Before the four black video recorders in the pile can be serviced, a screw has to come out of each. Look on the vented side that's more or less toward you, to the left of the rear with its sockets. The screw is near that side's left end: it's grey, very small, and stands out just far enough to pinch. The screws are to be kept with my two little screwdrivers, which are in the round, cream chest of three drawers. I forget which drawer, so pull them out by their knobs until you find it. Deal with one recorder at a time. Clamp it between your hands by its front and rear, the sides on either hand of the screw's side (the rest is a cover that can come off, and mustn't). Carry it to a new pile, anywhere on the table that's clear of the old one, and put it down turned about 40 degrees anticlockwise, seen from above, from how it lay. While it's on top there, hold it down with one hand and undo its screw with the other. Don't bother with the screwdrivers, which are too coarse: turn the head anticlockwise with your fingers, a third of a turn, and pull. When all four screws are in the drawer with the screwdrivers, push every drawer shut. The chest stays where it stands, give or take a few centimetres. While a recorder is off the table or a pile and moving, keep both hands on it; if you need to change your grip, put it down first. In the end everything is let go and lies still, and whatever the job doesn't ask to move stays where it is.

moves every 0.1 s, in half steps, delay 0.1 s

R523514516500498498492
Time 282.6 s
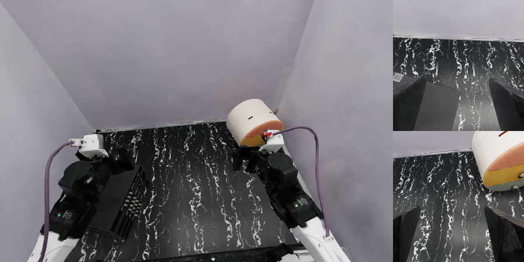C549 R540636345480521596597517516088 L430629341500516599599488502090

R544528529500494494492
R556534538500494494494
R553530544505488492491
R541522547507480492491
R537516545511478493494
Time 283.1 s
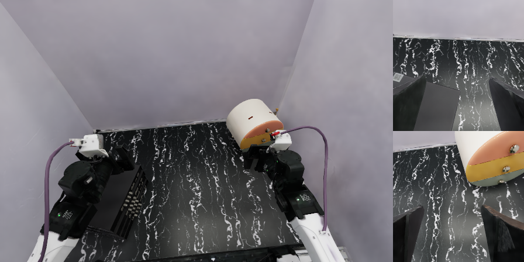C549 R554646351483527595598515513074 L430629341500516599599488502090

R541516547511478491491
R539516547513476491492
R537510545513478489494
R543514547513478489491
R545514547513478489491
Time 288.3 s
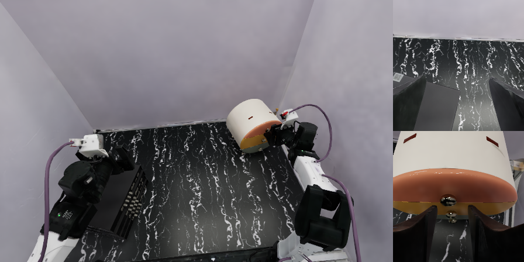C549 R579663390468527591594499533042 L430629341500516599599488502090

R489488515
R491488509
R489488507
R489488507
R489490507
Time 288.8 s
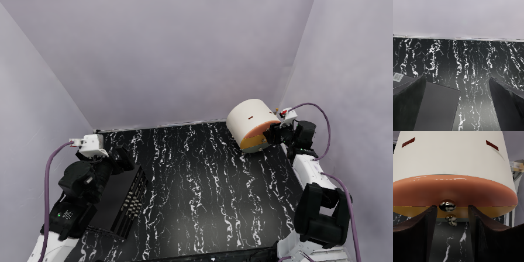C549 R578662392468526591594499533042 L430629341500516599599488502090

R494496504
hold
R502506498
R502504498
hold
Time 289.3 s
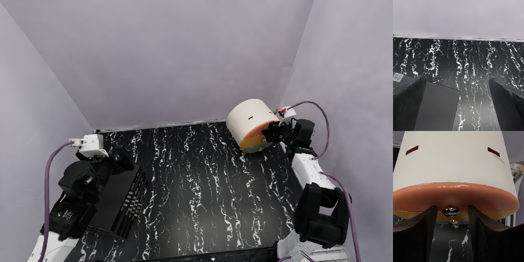C549 R577661392469526591595500532042 L430629341500516599599488502090

hold
R500500500500500500467
R500500500500500500467
R500500500500500500476
R502500500500500500488
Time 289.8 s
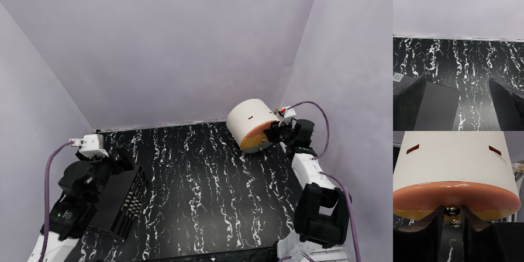C549 R577661392468527591595501533022 L430629341500516599599488502090

R502500500500500500488
R502500500500500500488
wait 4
R505500486
R510500473
R515500451
R519502431
R526502412
R529500404
R526500408
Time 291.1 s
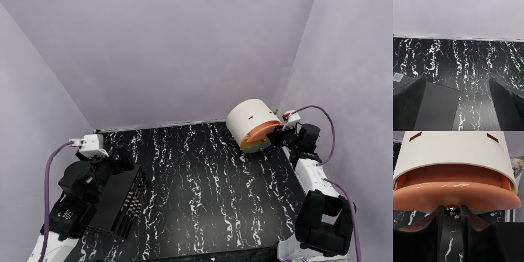C549 R581661382468527591594501533022 L430629341500516599599488502090

R524500415
R519500427
R512498447
R509498453
R507498456
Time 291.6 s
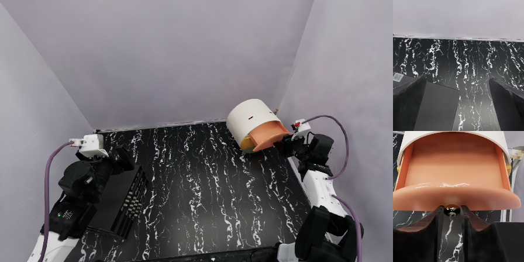C549 R584661373468527591594501533022 L430629341500516599599488502090

R507498456
R507498458
R505498460
R505498462
R505498462
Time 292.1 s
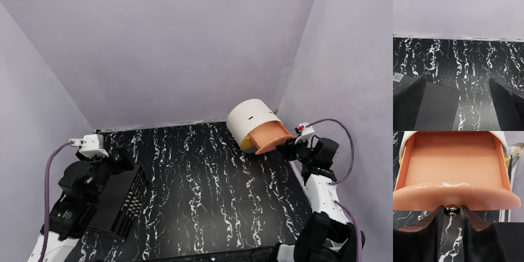C549 R586661369468527591594501533022 L430629341500516599599488502090

R502498466
R502498470
R500498476
R497498480
R497498482
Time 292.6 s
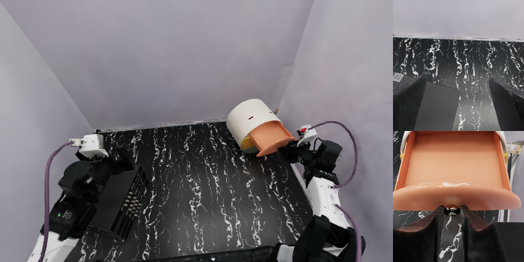C549 R586661367468527591594501533022 L430629341500516599599488502090

R497498482
R497498482
R497498484
R497498492
R496498498
R496496500
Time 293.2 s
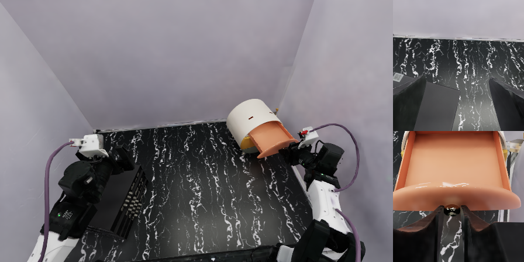C549 R587661364469527591595501532022 L430629341500516599599488502090

R496498500
R496498500
R496498500
R496498500
R496498500
R496498500
R496498502
R496498502
R486498529
R476498557
R480496561
R474496582
R470498590
R474498580
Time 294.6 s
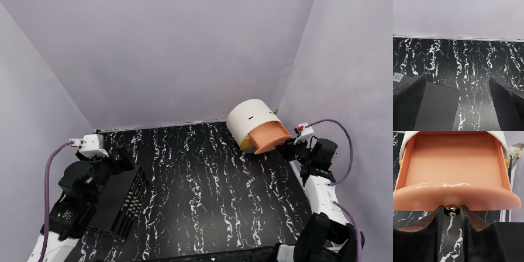C549 R583661374468526591595501532022 L430629341500516599599488502090

R472498584
R472498580
R477498569
R479498567
R480500561
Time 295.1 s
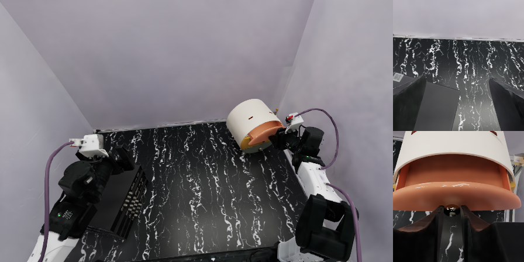C549 R580661385468526591594501533022 L430629341500516599599488502090

R482500553
R485500549
R487500545
R487500539
R490500533
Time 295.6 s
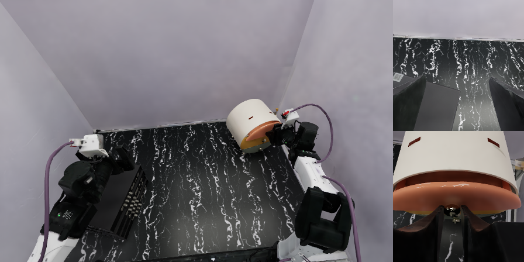C549 R578661390468526591594501533022 L430629341500516599599488502090

R492500524
R495500522
R495500522500502498521
R495500520500502498521
R497500512500502498518
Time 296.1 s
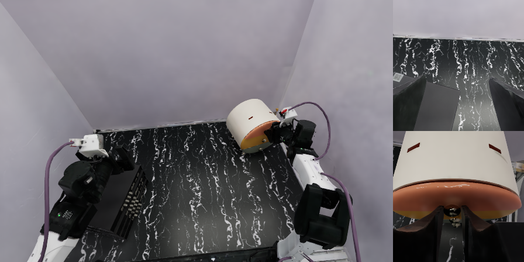C549 R576661392466526590594501534040 L430629341500516599599488502090

R508502507
R510502505
R510502503
R508502503
R511502493
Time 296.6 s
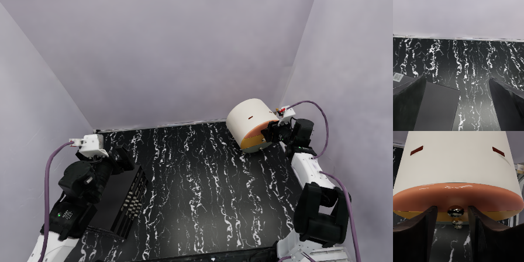C549 R576661392467526591594501534041 L430629341500516599599488502090

R511500487
R513500481
R514500475
R514498471
R514498465
R517498461
R513500463
R508500468
R504504472
R504506472
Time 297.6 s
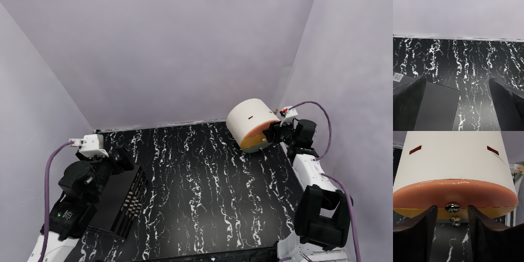C549 R577660391468526591595501533041 L430629341500516599599488502090

R504508472
R504506472
R504504476
R501500486
R497504492
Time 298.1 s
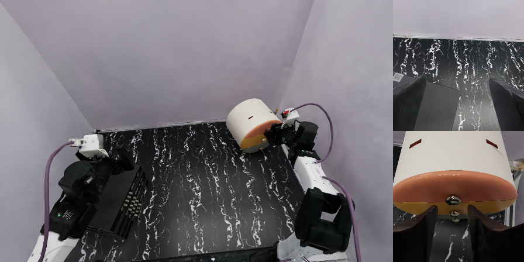C549 R578660388469526592595500532041 L430629341500516599599488502090

R496508496
R496510498
R498506500
hold
hold
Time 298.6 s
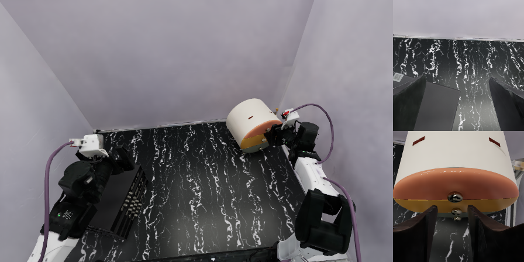C549 R578660387468526591594501533041 L430629341500516599599488502090

hold
R507522480
R515540461
R522550447
R521520463506500498500
R516498475512498495500
R509490483516498495500
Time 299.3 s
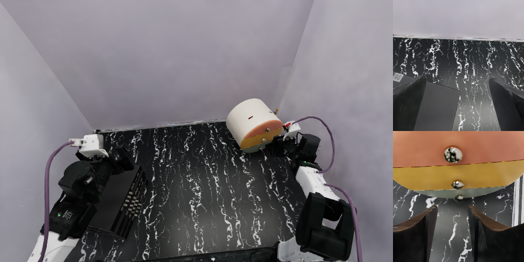C549 R581672379469532590595505531041 L430629341500516599599488502090

R509496481514496495500
R511500483512498495500
R511494489510498495500
R509492493510498495500
R506490494510498495500
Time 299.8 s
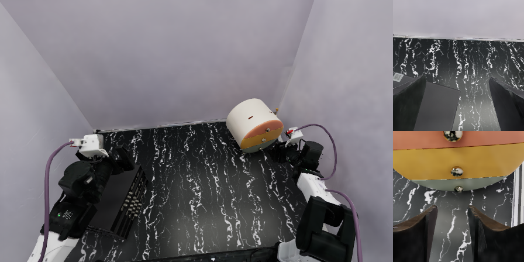C549 R582675374468530590595504532041 L430629341500516599599488502090

R506490494510498497500
R507494492510498497500
R507492492510498497500
R506488498510498497500
R504482502508498497500
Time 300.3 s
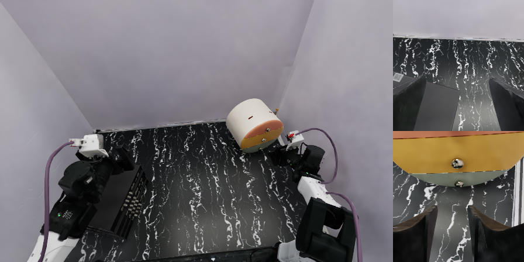C549 R583677371468530590595504532041 L430629341500516599599488502090

R504480506508498495500
R502482506508500497500
R504482506508500497500
R504482506508500497500
R502484506506500496500
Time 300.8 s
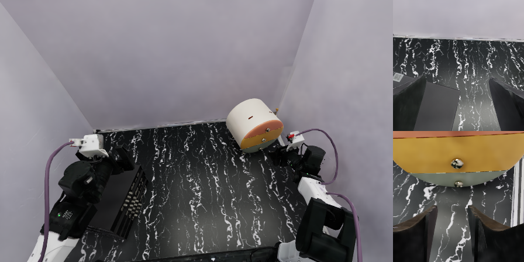C549 R583676372468528590594503533041 L430629341500516599599488502090

R502488504
R502492504
R502494502
R502496502
hold
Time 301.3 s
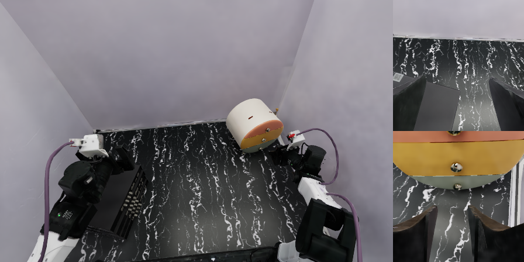C549 R583675372468527591594501533041 L430629341500516599599488502090

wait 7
R492506530
R484514557
R482518565500498500500
R479532571
R480534561496502504500
R486526555498504504500
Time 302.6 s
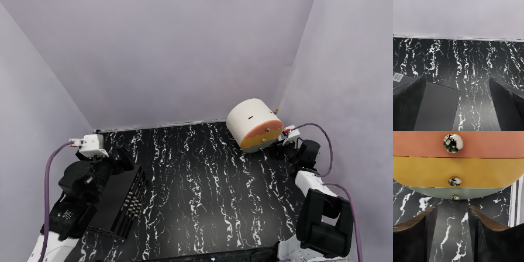C549 R581676381466526590593499536041 L430629341500516599599488502090

R487520549498504504500
R487520543498504504500
R487518539496504504500
R488520533496504506500
R488522525496504506500
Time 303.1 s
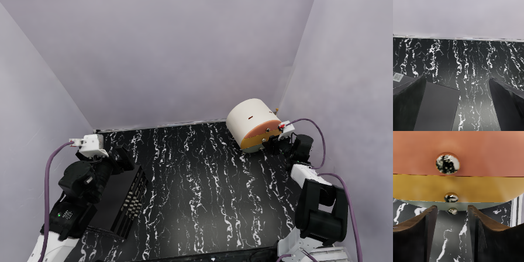C549 R579677388466525590593498536041 L430629341500516599599488502090

R490522523494504506500
R490522525494504506500
R488518527496504506500
R486522523494504506500
R489526517494504506500
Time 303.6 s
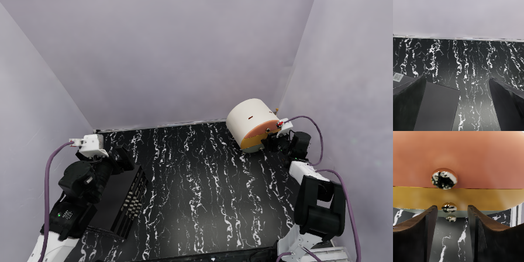C549 R579677391466525591593498536041 L430629341500516599599488502090

R491524513494504506500
R493522512494504506500
R493520510494504504500
R493520510494504504500
R493522510494502504500
R491522507494502504500
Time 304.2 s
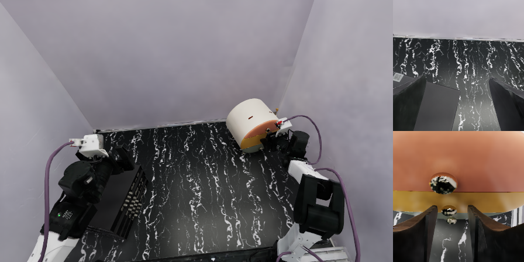C549 R578678393467526591594499535041 L430629341500516599599488502090

R496516504496502504500
R500506500
hold
hold
R500498500500500500467
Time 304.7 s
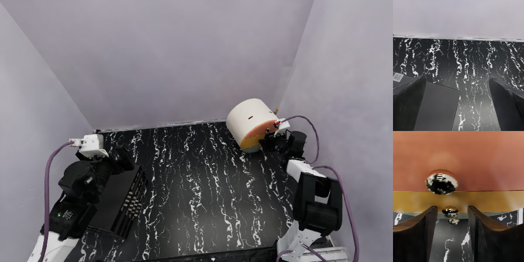C549 R578680393467527590594501534037 L430629341500516599599488502090

R500498500500500500467
R500498500500500500477
R500498500502500498488
R502498500502500498488
R502498500502500498488
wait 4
R507498484
R512500469
R520500447500500500490
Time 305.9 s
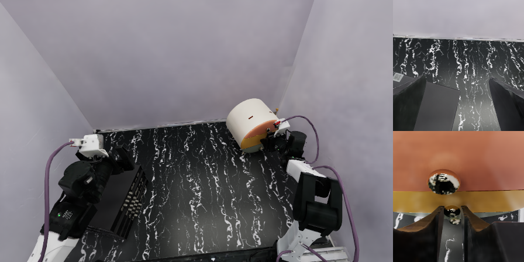C549 R577680393467527591594502534022 L430629341500516599599488502090

R523500427
R528500410
R531500404
R530500406
R528500416
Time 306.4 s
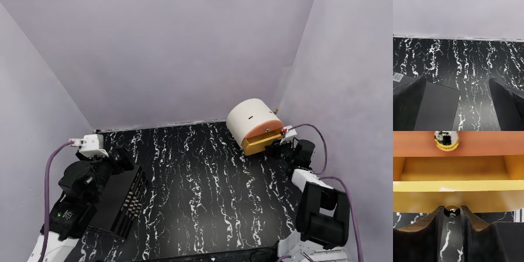C549 R582680379467526591594501533022 L430629341500516599599488502090

R523498427
R516498447
R511498455
R511498459
R511498457
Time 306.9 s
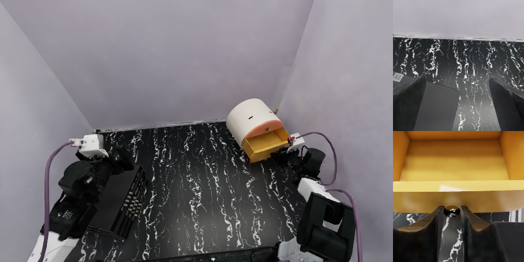C549 R585680371467526591594501534022 L430629341500516599599488502090

R509498457
R509498461
R507498462
R506498464
R506498464
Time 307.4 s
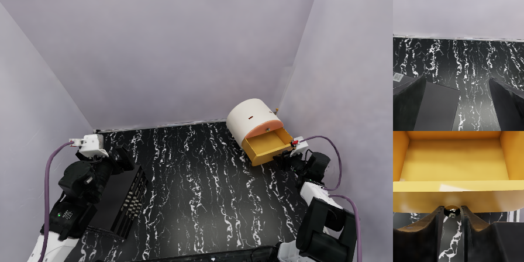C549 R587680367467526591594501534022 L430629341500516599599488502090

R504496470
R502496476
R501496480
R501496482
R501496482
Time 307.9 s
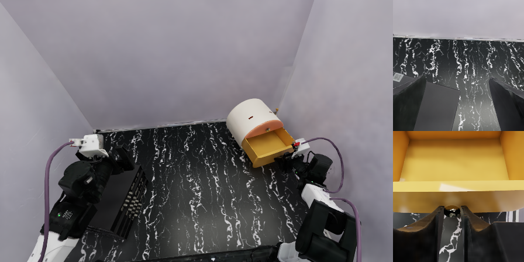C549 R588680365467527591594501534022 L430629341500516599599488502090

R499496484
R497496490
R496498496
R496498500
R496498502
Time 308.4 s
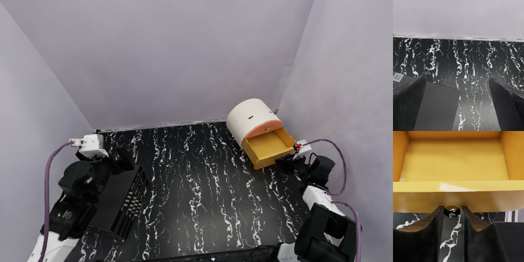C549 R588680363467527591594501534022 L430629341500516599599488502090

R496498502
R496498502
R496498502
R496498502
R496498502
R496498502
R496498502
R486498529
R476498555
R470498580
R465496600
R463496604
R465496600
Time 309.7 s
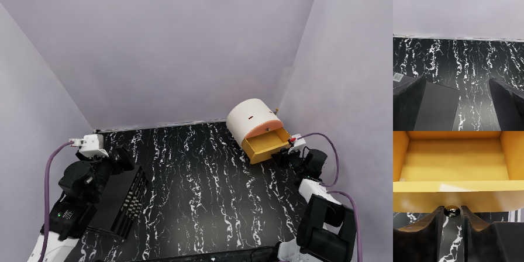C549 R584680376467527590594501534022 L430629341500516599599488502090

R468498592
R468498586
R473498574
R475498568
R480500557
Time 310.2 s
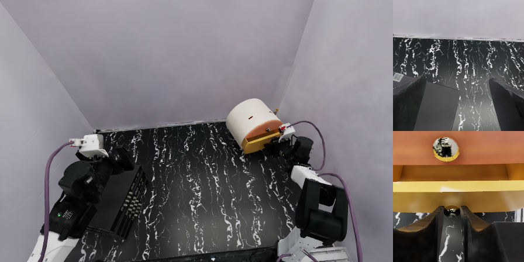C549 R579680388466527590594501535022 L430629341500516599599488502090

R483500549
R488500535
R492500528
R493500522
R495500522
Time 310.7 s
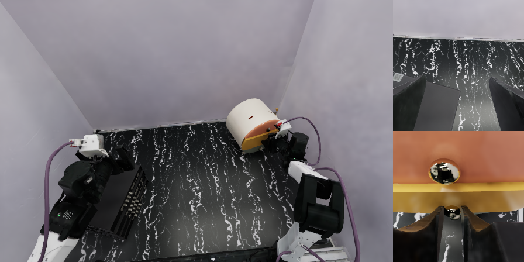C549 R578680391466527590594501535022 L430629341500516599599488502090

R495500522500504500521
R495500522500504500521
R495500518500504500518
R503508508
R508510505
